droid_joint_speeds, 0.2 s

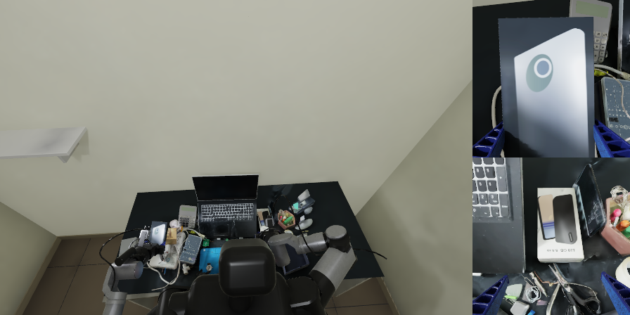R joints -70 -67 93 -131 -15 69 16, 403 -190 124, 69 3 -73, 3 -100 -1, 102. L joints 25 54 28 -120 68 50 98, 358 436 184, 72 -12 -68, -15 -99 1, 88. Camera -97 1 1313, 68 -2 -73, -5 -100 -2

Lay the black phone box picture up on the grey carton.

[0.26, 0.15, 0.12, 0.37, 0.37, -0.23, 0.11, 0.00, -0.09, 0.29, 0.10, 0.41, 0.22, 0.23, -0.02, 0.29]
